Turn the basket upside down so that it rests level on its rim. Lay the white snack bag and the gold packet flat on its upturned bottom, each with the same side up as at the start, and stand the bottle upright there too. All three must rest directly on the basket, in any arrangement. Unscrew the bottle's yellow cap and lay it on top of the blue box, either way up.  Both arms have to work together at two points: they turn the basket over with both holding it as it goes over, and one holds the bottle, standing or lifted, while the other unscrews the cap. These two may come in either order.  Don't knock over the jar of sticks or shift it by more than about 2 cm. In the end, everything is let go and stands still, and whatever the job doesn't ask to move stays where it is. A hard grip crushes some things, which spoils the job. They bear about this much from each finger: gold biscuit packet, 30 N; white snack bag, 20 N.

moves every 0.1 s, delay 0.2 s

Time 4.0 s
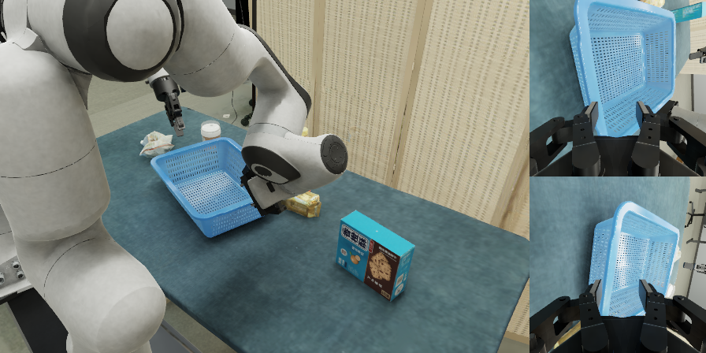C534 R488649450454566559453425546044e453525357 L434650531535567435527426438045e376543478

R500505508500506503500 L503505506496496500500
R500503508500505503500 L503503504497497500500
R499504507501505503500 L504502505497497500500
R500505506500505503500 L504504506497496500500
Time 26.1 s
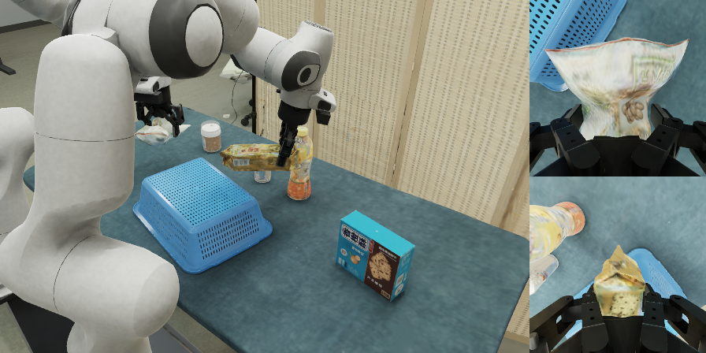C534 R507641476478598500498500400039e459536382 L421653530500600500404500528078e353528457

R491500495500494500500 L506498484500506500500
R488500493500490499500 L510497477500510500500
R478500490499487499500 L514496468500512500500
R478499491500489499500 L512497471500511500500
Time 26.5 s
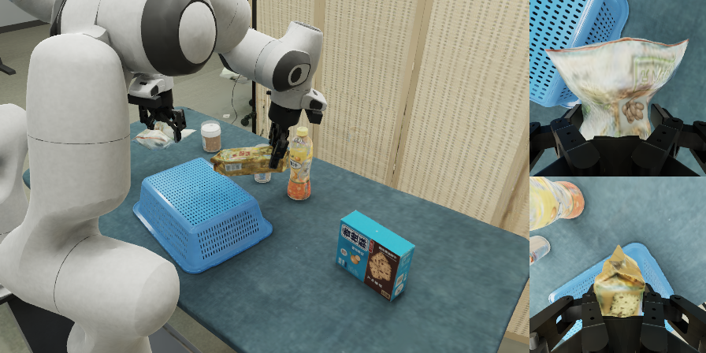C534 R501641474479598498512500401039e457534380 L424653521500600500408500540078e354526452

R482499492500489500500 L510497473500511500500
R483500490500487500500 L512496471501512500500
R482500491499488500500 L511496471500511500500
R480501491500488499500 L510497473500510500500
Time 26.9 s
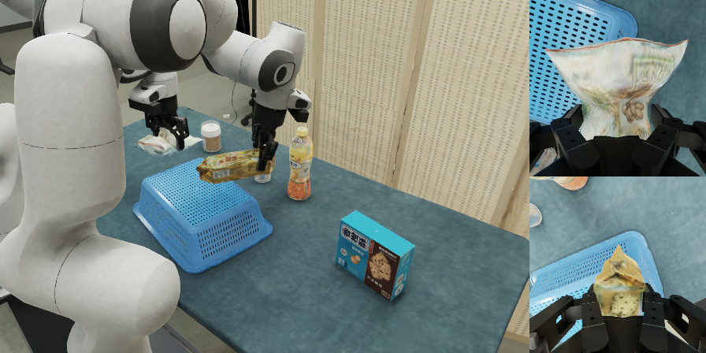C534 R492641470480598494530500405039e454532376 L430652509500600500417500556078e346526454

R481503491500487499500 L511497472500512500500e489503507
R483504492500489499500 L512498472500511500500e491503507
R484510493500488500500 L511501473500510500500
R484516492500486500500 L512504474501511500500
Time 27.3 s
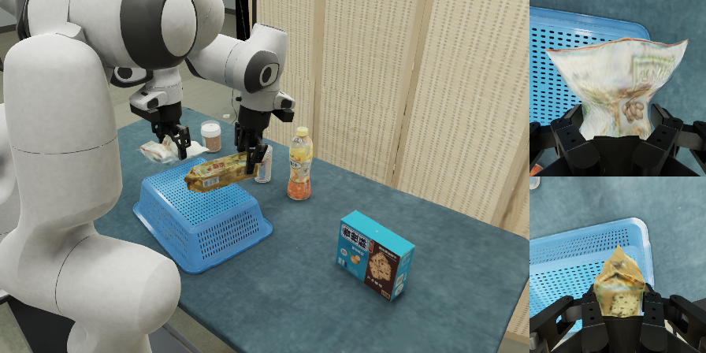C534 R484642467481598490547500412039e451530374 L435651496500600500428500569078e342527455

R488525493500491499500 L510511477500509500500
R493527497500495499500 L507517486500505500500
R500523499 L502518499
R501517500 L502516500
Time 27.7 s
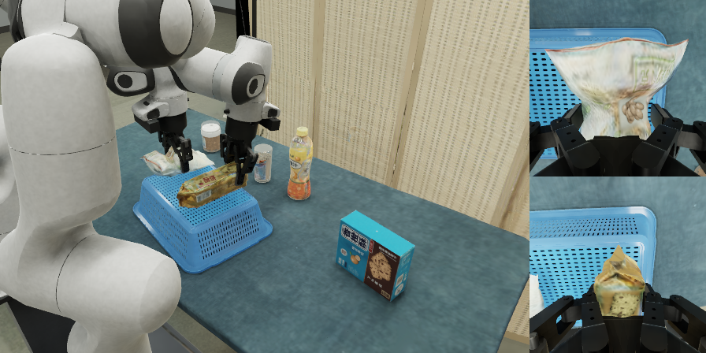C534 R477651464483598487561500421039e450530375 L439655485499600500438500579078e345527455

R501508501 L502509501
R499504500 L502505501
R500501500500500500516 L501502501500500499506
R500501500500500500516 L501501501500500500506
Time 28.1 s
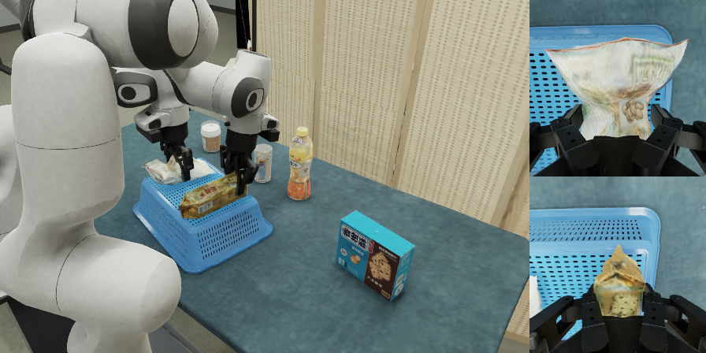C534 R478656464483598487561500421039e451532377 L439659485500600500439500579078e351526454

R500501500500500500513
R500501500500500500505 Le499501503
R500498500 L501497500e494502505
R500495500 L500494500
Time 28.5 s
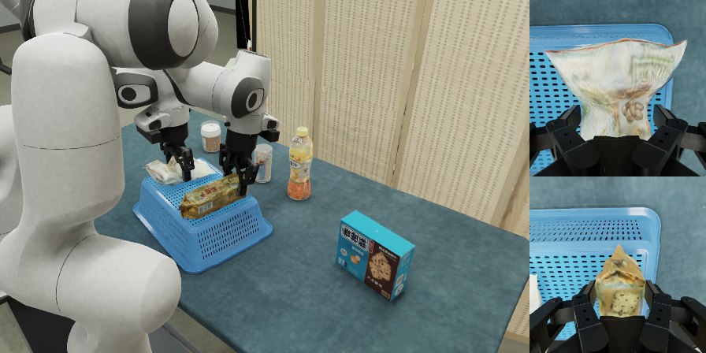C534 R478656464483598487561500421055e451532377 L439659485500600500439500579085e351526454

R500483500 L500483500
R500474499 L500475501
R508468505500503499494 L500466501499499500500
R515470510500505498494 L498465500498498500500
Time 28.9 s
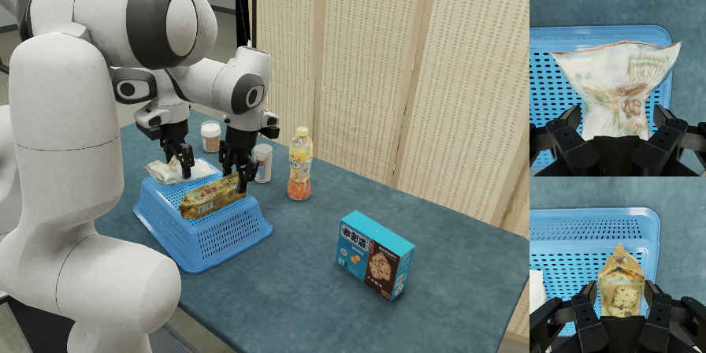C534 R478652465483598487561501421056e451531376 L440655485500600500439500579085e346527456

R522479517500507497500 L498475499495495500500
R525485519500508496500 L498486499493493501500
R525490520500508496500 L499494498493493501500
R525490520500508497500 L501494498493493500500
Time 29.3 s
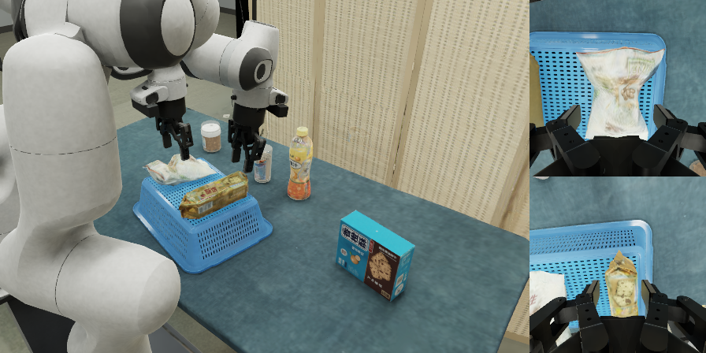C534 R484641470485598490554500416050e451530374 L439643485501600494434505575085e335530459

R526488520500509497500 L500495497491492500500
R527488521500509497500 L499496498490492500500
R516493512500505498500 L500497499494496500500
R515493512500505498500 L501497499495496500500
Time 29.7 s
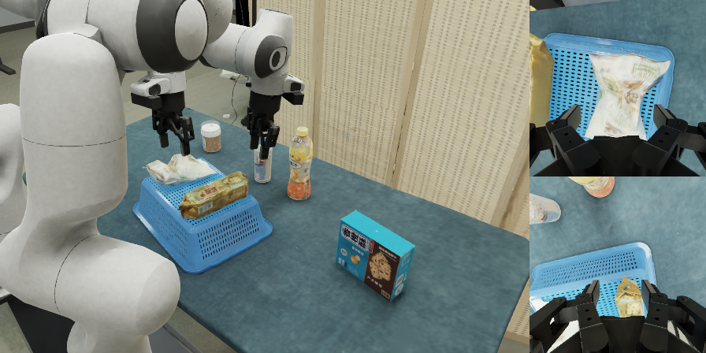C534 R495636479488599494542499409050e454533380 L439641485502598483426513566085e334530460

R520491516500508497500 L500497497492493501500
R529487523500509496500 L500496499490492500500
R517494513499505498500 L500497500494496500500e496505509
R515494512500505498500 L501497498495495500500e495505509
